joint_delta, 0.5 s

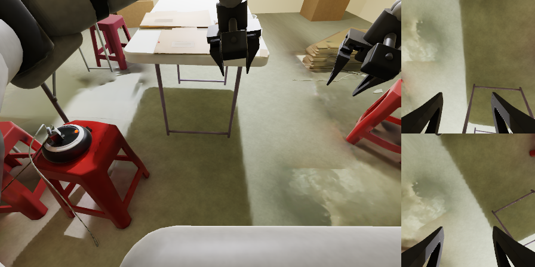R joints -45 90 -21 -121 11 -39 -88, 424 -247 135, 6 14 -99, 50 85 15, 51. L joints -76 27 -50 -84 0 -50 -95, 482 -24 137, -2 -18 -98, 9 98 -18, 51. Torso joints 400. Base. Camera 63 56 365, 69 -1 -73, 0 -100 1

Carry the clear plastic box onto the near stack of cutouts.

R475489479529515422477499 L447440465597519394510499 B500500500
